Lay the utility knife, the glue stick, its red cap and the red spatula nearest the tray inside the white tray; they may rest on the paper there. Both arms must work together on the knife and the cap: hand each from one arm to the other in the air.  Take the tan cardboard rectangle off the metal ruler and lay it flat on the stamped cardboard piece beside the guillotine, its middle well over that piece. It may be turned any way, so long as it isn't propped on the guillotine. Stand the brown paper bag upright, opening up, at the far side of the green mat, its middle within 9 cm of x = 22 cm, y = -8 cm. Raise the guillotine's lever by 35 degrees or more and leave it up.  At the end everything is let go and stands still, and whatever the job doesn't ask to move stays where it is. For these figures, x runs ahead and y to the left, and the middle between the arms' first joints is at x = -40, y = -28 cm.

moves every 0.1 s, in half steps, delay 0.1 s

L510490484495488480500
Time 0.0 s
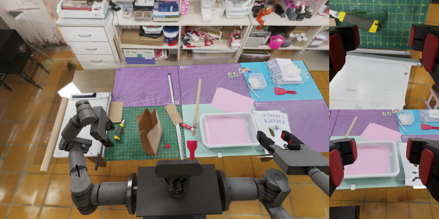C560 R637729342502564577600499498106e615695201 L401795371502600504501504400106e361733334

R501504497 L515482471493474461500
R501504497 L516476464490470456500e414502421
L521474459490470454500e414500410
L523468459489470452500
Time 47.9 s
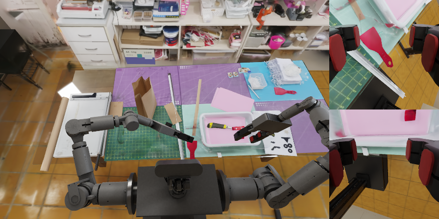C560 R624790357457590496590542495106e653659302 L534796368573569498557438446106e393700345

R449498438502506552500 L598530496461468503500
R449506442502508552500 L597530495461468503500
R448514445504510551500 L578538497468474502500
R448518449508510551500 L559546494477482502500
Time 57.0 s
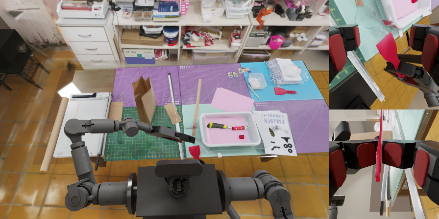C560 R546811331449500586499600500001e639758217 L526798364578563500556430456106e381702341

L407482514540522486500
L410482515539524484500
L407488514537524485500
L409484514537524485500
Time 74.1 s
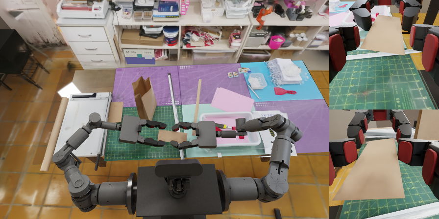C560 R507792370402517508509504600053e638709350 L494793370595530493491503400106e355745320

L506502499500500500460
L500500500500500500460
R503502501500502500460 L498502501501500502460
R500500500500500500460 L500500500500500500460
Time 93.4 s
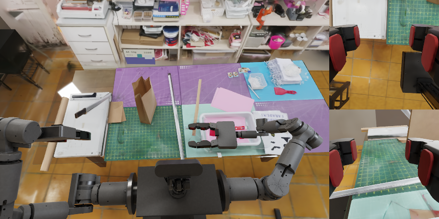C560 R537788367402518508509504599106e652703341 L380722341499595531600500501106e378648246

hold
hold
hold
hold
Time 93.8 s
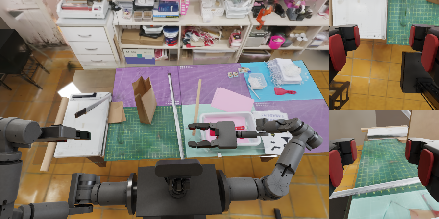C560 R537788367402518508509504599106e652703341 L380722341499595531600500501106e378648246

hold
hold
hold
hold
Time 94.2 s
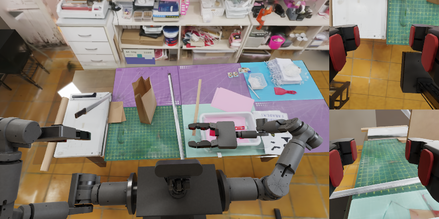C560 R537788367402518508509504599106e652703341 L380722341499595531600500501106e378648246

hold
hold
hold
hold
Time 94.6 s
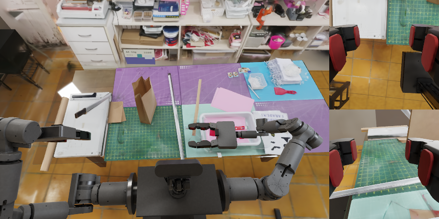C560 R537788367402518508509504599106e652703341 L380722341499595531600500501106e378648246

done
